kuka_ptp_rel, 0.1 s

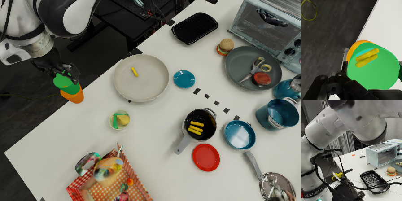R joints -36 64 -56 -73 53 109 -29, 241 -696 136, 0 2 -100, 90 43 1, 77. Camera 699 -755 654, -29 34 -89, 76 65 0

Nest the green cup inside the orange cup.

PTP_REL {A1 -0.12, A2 0.28, A3 0.14, A4 0.11, A5 0.14, A6 0.20, A7 -0.04}
GRIP(36.7)
